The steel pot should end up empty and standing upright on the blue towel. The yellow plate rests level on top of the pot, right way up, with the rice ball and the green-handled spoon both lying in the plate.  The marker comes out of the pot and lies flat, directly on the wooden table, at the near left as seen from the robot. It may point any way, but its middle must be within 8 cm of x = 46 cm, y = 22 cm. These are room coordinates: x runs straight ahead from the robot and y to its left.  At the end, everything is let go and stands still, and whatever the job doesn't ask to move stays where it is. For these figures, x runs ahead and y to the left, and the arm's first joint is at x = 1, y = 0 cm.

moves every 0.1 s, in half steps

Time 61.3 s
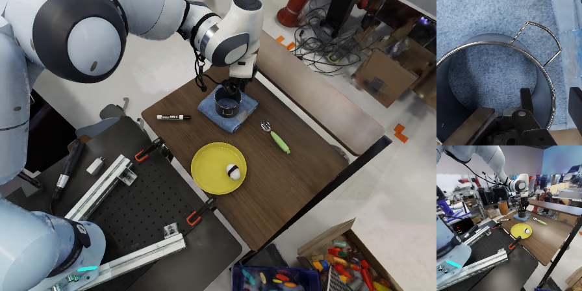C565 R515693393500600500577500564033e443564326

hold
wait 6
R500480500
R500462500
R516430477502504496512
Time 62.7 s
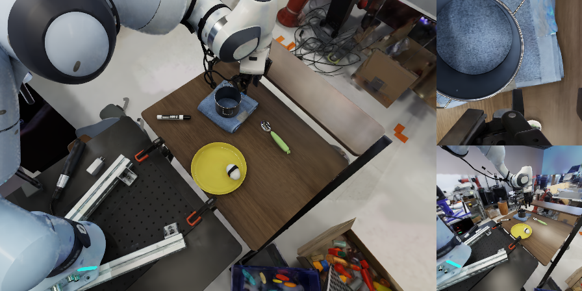C565 R525682388504600504579495562045e443558321

R524494418
R524506424502504498500
R526512428502502496500
R532516422504504496500
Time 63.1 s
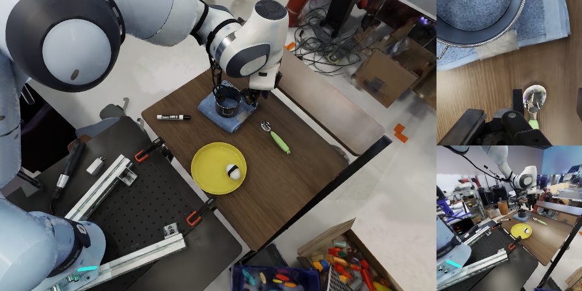C565 R532684377506600504580493560045e446557318

R525510434
R529512432504504498500
R533514432
R535518431504502496500
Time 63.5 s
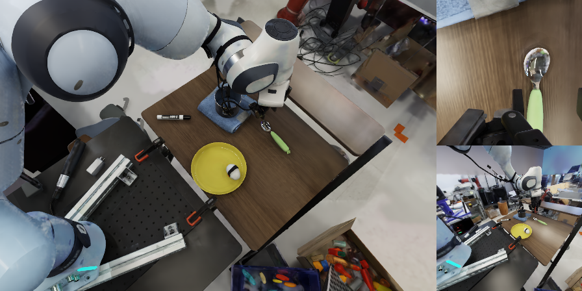C565 R539687367508600505581490558045e449557316

R526516446
R522518452504502498500
R519518461
R517518465504502498500
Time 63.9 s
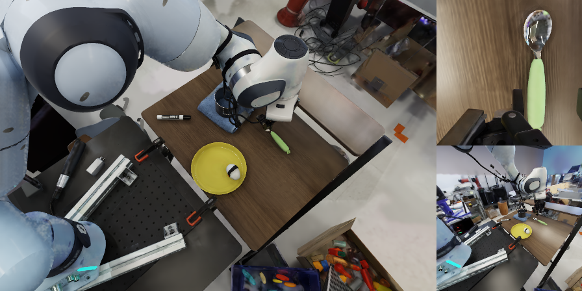C565 R544689359510599506581488557045e453557314

R512514471
R510514477
R506510480
R503510484
